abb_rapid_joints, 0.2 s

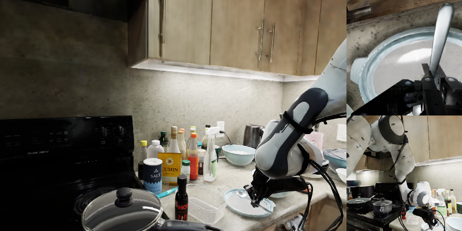R joints -12 26 0 -127 2 169 1, 604 -125 31, 26 -5 -97, 22 97 1, 9. Camera 169 468 436, 88 -46 -11, -46 -89 2
MoveAbsJ [-11.7,26.1,0.2,-126.6,1.8,168.6,1.1], vmax, fine, tool0;
g_MoveTo 9.1;

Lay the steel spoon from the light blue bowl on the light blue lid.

MoveAbsJ [-11.6,26.8,0.2,-126.3,1.8,170.0,1.2], vmax, fine, tool0;
g_MoveTo 0.2;
